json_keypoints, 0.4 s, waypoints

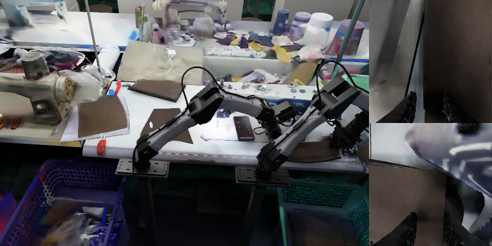R 182 -563 29, 6 32 -95, 19 -93 -30, 29. L 179 -328 28, 17 -44 -88, -98 -20 -9, 28. Camera -776 5 986, 74 6 -67, 9 -100 0
{"right": {"points": [174.6, -601.4, 143.0, 177.4, -540.4, 36.9, 186.8, -586.0, 22.1]}, "left": {"points": [158.0, -275.9, 134.1, 155.1, -333.3, 26.0, 202.1, -323.7, 30.4]}}

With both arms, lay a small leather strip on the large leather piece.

{"right": {"points": [175.9, -604.2, 142.9, 182.7, -558.7, 31.7, 186.6, -577.5, 26.0]}, "left": {"points": [155.6, -275.4, 133.2, 165.9, -330.3, 26.5, 185.4, -326.5, 28.3]}}
